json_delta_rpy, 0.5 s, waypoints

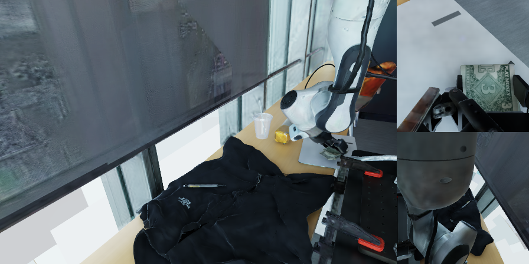R 398 -351 33, -43 -57 -71, -85 52 10, 63. Camera 328 571 511, 58 -70 -41, -79 -61 -9

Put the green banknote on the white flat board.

{"arm": {"position": {"x": -9.1, "y": -5.1, "z": -8.0}, "rotation": {"roll": 1.1, "pitch": 0.2, "yaw": 0.9}, "grip": 0.60}}
